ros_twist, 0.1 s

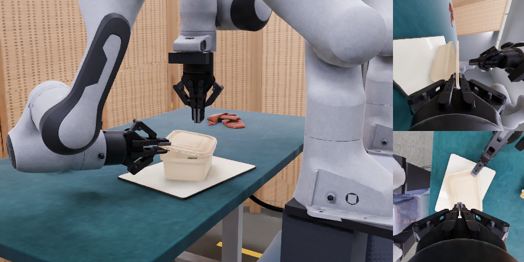R 340 230 149, 0 0 -100, 96 26 0, 3. L 365 343 91, -35 -93 -11, -14 -7 99, 8. Camera -232 1062 340, 56 -80 -22, -82 -57 0

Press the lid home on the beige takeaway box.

right_twist: {linear: {x: -0.029, y: 0.029, z: -0.034}, angular: {x: 0.00, y: 0.00, z: 0.00}}
right_gripper: {position: 0.000}
left_twist: {linear: {x: 0.003, y: 0.000, z: -0.004}, angular: {x: 0.00, y: 0.00, z: 0.00}}
left_gripper: {position: 0.000}
